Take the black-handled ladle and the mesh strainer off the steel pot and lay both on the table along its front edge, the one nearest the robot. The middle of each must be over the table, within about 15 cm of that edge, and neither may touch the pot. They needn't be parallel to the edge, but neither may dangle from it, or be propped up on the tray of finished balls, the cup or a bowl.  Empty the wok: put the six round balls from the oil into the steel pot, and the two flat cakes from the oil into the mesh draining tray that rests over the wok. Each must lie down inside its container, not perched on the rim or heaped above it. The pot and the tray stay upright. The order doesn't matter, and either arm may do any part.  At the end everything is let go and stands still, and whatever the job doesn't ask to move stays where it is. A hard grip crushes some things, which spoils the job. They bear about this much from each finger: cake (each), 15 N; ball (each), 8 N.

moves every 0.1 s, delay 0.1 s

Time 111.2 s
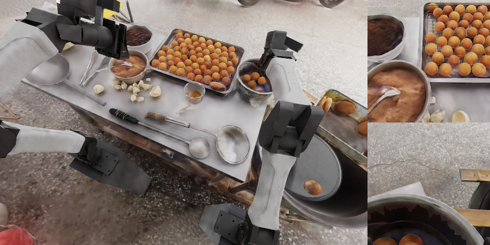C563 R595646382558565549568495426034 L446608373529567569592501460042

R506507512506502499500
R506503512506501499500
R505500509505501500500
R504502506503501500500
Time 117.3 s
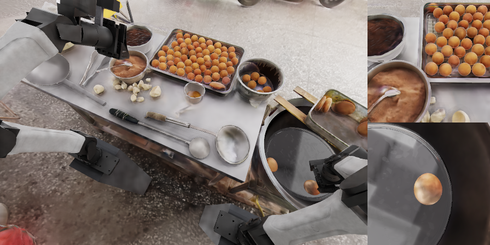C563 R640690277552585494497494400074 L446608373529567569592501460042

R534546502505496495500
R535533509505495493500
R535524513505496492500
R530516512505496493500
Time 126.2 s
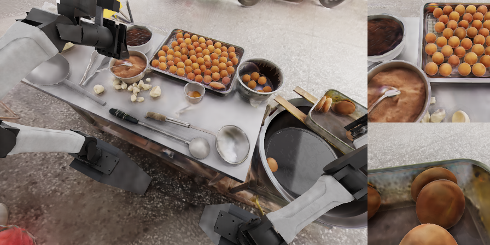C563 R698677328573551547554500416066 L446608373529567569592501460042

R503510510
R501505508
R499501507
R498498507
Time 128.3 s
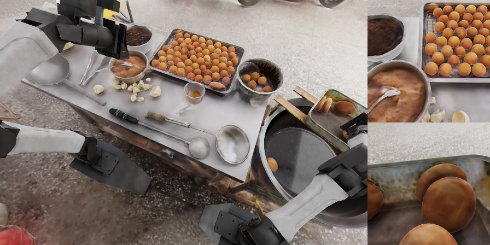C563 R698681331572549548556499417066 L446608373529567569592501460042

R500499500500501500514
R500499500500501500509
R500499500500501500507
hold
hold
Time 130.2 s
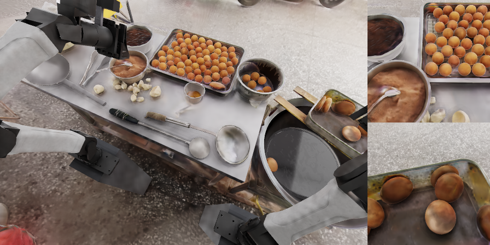C563 R671647322566563541551504414074 L446608373529567569592501460042

R406519453483515539500
R404530453482515540500
R404536453482515539500
R408545456483514537500
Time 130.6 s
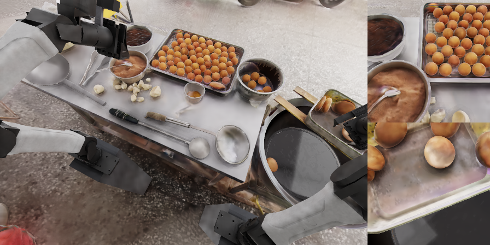C563 R648651313545586525538507408074 L446608373529567569592501460042

R415549461485513534500
R429555471489512528500
R442563481492510524500
R458573491494508517500
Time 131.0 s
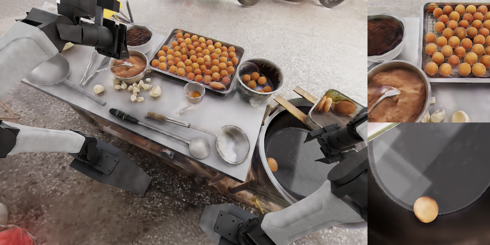C563 R625667302518598507526502403074 L446608373529567569592501460042

R471581498497506512500
R484574504499504506500
R496564510502503502500
R504548514504502499500
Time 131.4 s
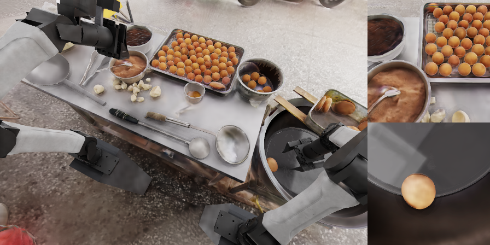C563 R616691299504600498521498402074 L446608373529567569592501460042

R507538515504501498500
R508527515504501498500
R509521515504501498500
R505512510503501499500
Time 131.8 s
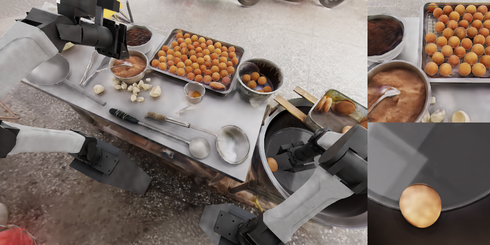C563 R617705301505600500520499402074 L446608373529567569592501460042

R501507506
R498503503
R497502502
R496502502
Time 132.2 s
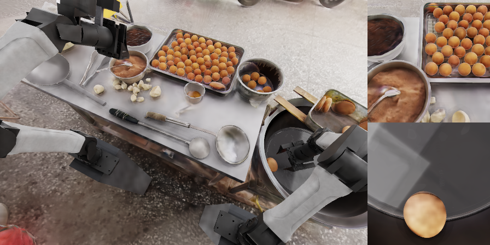C563 R619706303507600501520500402074 L446608373529567569592501460042

R495502501
R496502501
R496501500
R497501500
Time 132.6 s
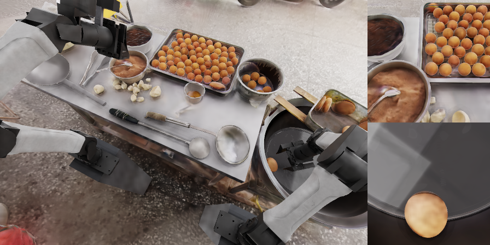C563 R618707303506600502519501402074 L446608373529567569592501460042

hold
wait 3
R502506500
R505512501
R511524503501499500500
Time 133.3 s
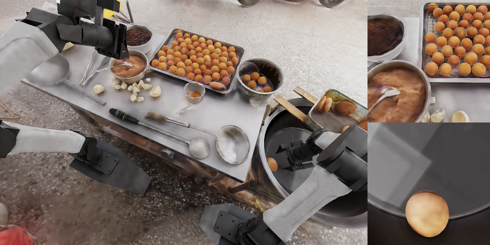C563 R618708303506600502519501402074 L446608373529567569592501460042

R515533504
R517539506
R518541505
R516539504
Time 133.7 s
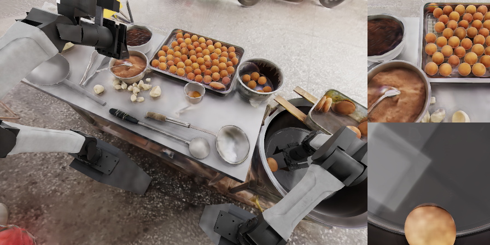C563 R620719305504600502520501402074 L446608373529567569592501460042

R514536503
R507527501
R502520500
R497510499
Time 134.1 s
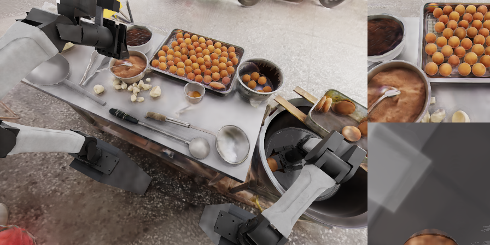C563 R621731306504600502520501402074 L446608373529567569592501460042

R495505499
R493502497
R492499497
R497496501
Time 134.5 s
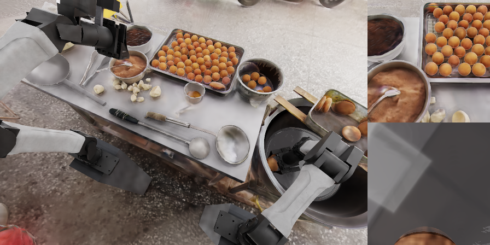C563 R619734304504600502520501402074 L446608373529567569592501460042

R502494504
R502494503
R502494503
R502494503
R502494503
R502494503
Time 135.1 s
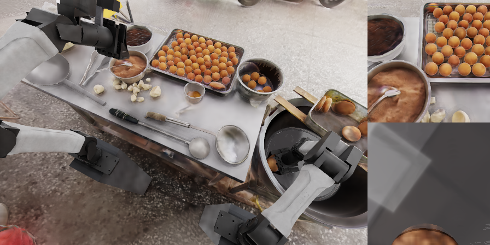C563 R619734304504600502520501402074 L446608373529567569592501460042

R502494504
R502494503
R502494503
R502494503
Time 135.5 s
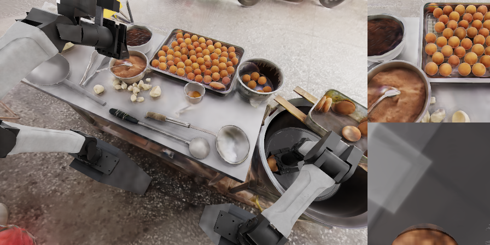C563 R619734304505600502520501402074 L446608373529567569592501460042

R502495503
R503496501
R503497500
R502498499
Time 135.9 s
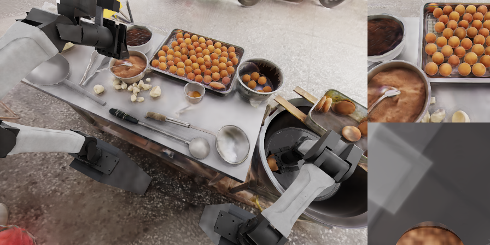C563 R618733305506600503521502402074 L446608373529567569592501460042

R501499499
hold
R502499500
R502499501
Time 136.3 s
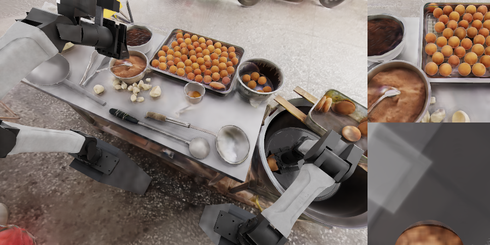C563 R618733305505600503521501402074 L446608373529567569592501460042

R502500501
R502500501
R502500501
R502500501
R502500501
R502500501
R502500500501500500489
R501500500501500500489
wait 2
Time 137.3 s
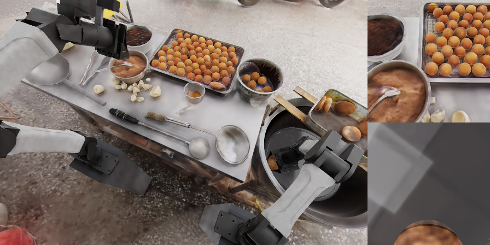C563 R619733305505600503520502402066 L446608373529567569592501460042

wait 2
R502494501
R503487502
R503482502
R501478501
R497478498
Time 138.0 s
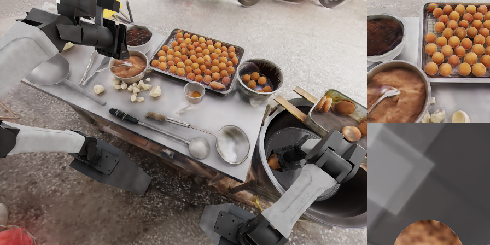C563 R621729307507600505520503402066 L446608373529567569592501460042

R493479494
R491477492498499502500
R491474492497499502500
R493467493497499502500
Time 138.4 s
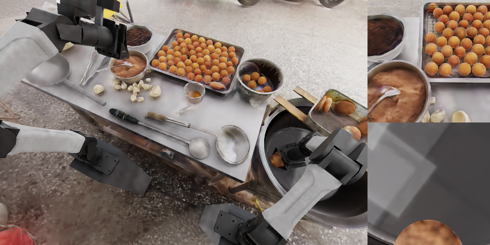C563 R621721307508600506520504402066 L446608373529567569592501460042

R495461494498499502500
R495456494
R494455493498498501500
R495457493498497499500
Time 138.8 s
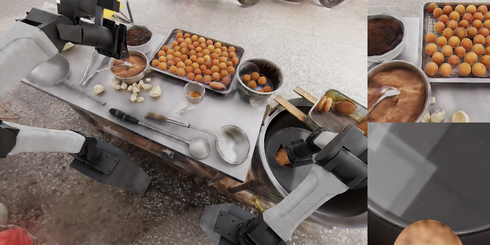C563 R622708308509599507520505402066 L446608373529567569592501460042

R494460492498496498500
R496457492498494496500
R499453494499493494500
R505442498501491489500
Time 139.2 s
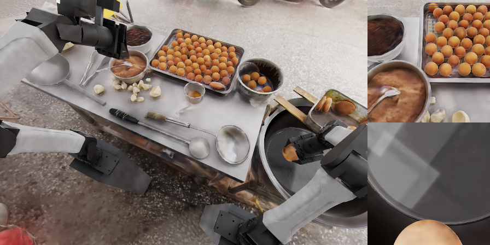C563 R623693309513599511523508403066 L446608373529567569592501460042

R510434502503489484500
R518430505504487479500
R522429509505485477500
R530436515505484475500
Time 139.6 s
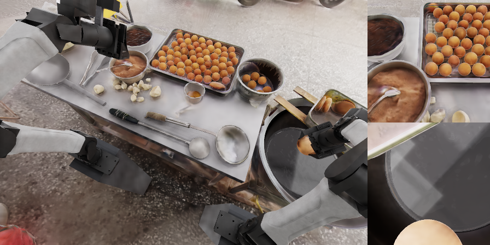C563 R629669311529593521533511406066 L446608373529567569592501460042

R536441519505483474500
R549450528506484474500
R560453536507484473500
R570469544508485473500
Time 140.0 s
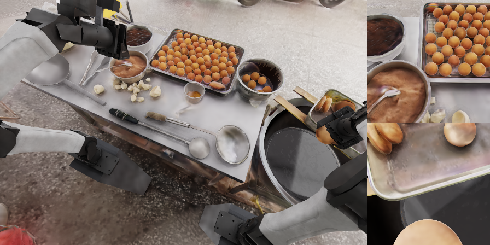C563 R639650317546582534550508414066 L446608373529567569592501460042

R576493546507487476500
R570532542504489482500
R560559538501490488500
R546570533499492493500
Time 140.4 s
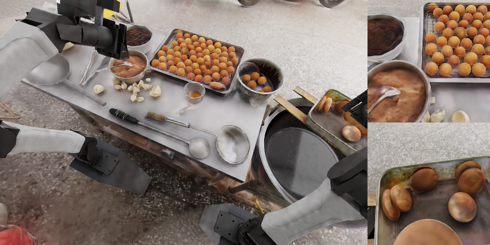C563 R662643330561563548560503420066 L446608373529567569592501460042

R539565531500494495500
R532556528501496496500
R529550526502497496500
R523545520501498497500
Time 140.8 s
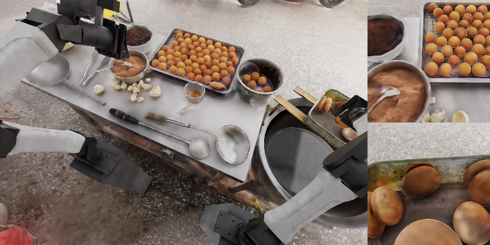C563 R673663338560563550564500423066 L446608373529567569592501460042

R518546515
R511543509
R508540507
R505536505
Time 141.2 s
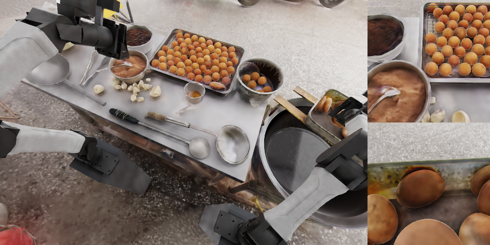C563 R679672342561560551564500424066 L446608373529567569592501460042

R505532504
R503526503
R502522502
R501520501
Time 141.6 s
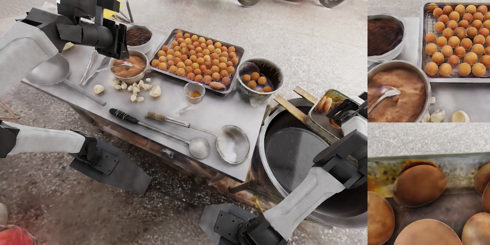C563 R680676343561561551564500424066 L446608373529567569592501460042

R501520501
R500520501
R500521501
R499520500
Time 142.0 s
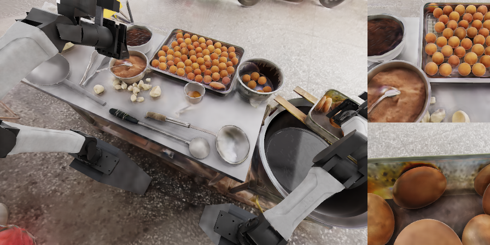C563 R680676344561560552565500424066 L446608373529567569592501460042

R498515499
R499506500
R500498501
R501495502
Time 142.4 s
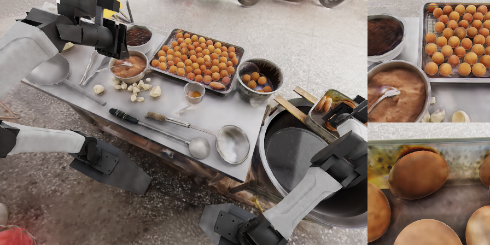C563 R680682343560562551565499424066 L446608373529567569592501460042

R501495502
R501495501
R500496501
R500497501
R500497501
R500497500
R500497500
R500497501
R500497500
R500497501
R500497501
R500497500
R500497500
R500498500
R500498500500500499509
R500498500500500499509
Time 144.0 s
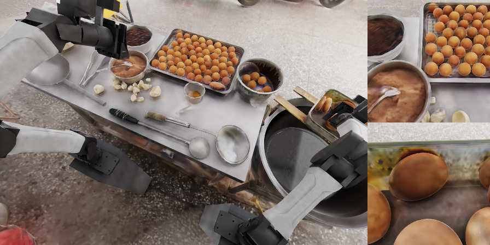C563 R680682343560561551565499424066 L446608373529567569592501460042

R500498500500500499506
hold
R498500499
R498500498
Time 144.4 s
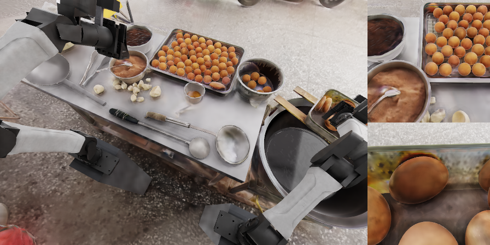C563 R681681344561560552565499424074 L446608373529567569592501460042

R497493497
R497485497
R495471495
R493459494
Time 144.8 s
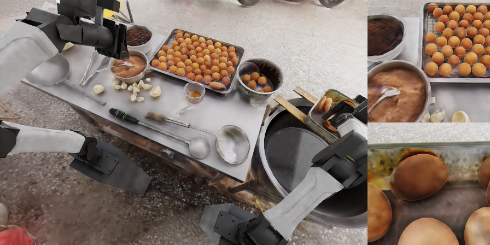C563 R680680343561561551565499424074 L446608373529567569592501460042

R486447488
R481440484
R472438476
R465439472498500503500
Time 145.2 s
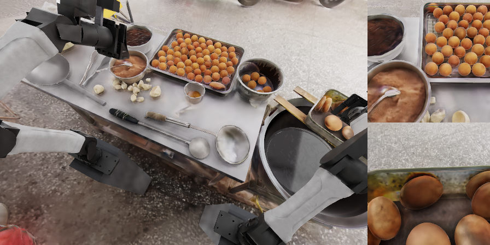C563 R676661340562559552565499424074 L446608373529567569592501460042

R457449465497500504500
R451457462496499505500
R444470458495499507500
R440478456494498508500
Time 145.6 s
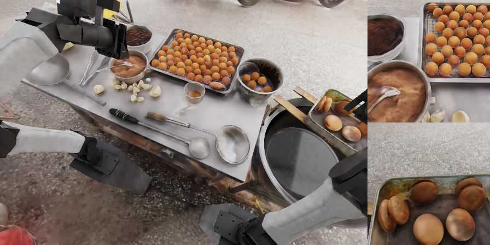C563 R664638329562558553565499424074 L446608373529567569592501460042

R440489458494497508500
R440495460494497507500
R447503466495497507500
R454507470495498506500
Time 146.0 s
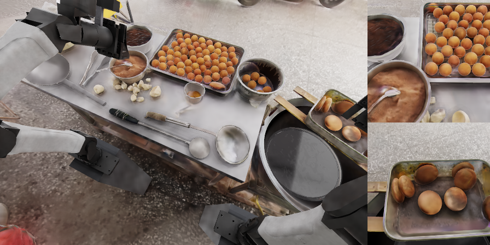C563 R646628315560560552566499425074 L446608373529567569592501460042

R464510477495498506500
R470512481496499505500
R476513486496499505500
R480513488496499505500
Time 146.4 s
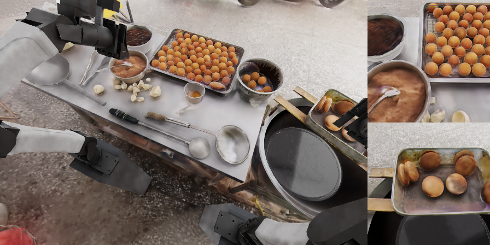C563 R635626308559562552567499426074 L446608373529567569592501460042

R487512493497499504500
R492512496497500504500
R494512498497500504500
R495512499497500504500
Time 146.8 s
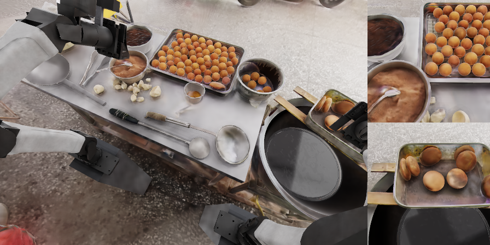C563 R632626305558562552567499426074 L446608373529567569592501460042

R495512499497500504500
R495511499497500504500
R496511499497500504500
R497510499497500503500
R499508499498500502500
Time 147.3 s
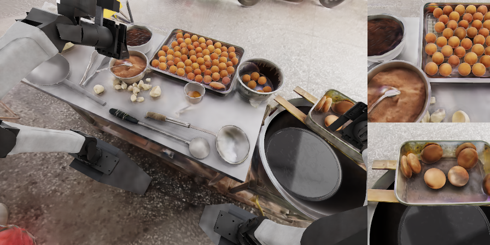C563 R631627305557564552568499427074 L446608373529567569592501460042

R500507500
R501506500
R501505500
R501502500
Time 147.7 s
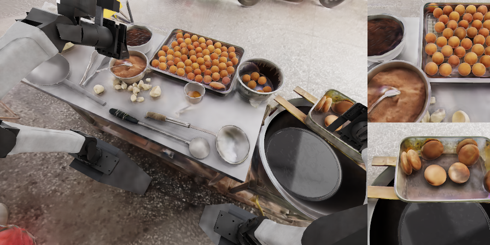C563 R630629305556565551568499427074 L446608373529567569592501460042

hold
hold
hold
hold
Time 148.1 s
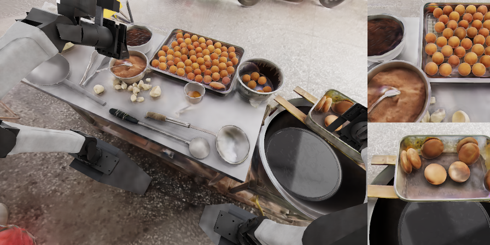C563 R630629305556566551568499427074 L446608373529567569592501460042

hold
hold
hold
hold
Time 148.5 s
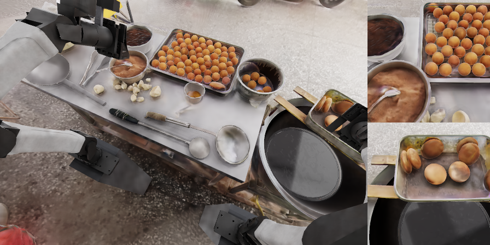C563 R630629305556566551568499427074 L446608373529567569592501460042

hold
hold
hold
hold
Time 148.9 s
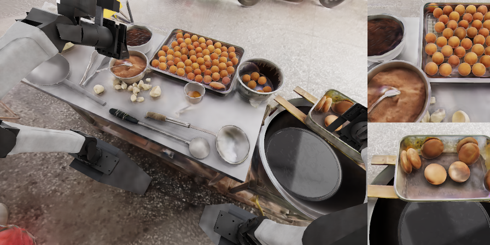C563 R630629305556566551568499427074 L446608373529567569592501460042

done
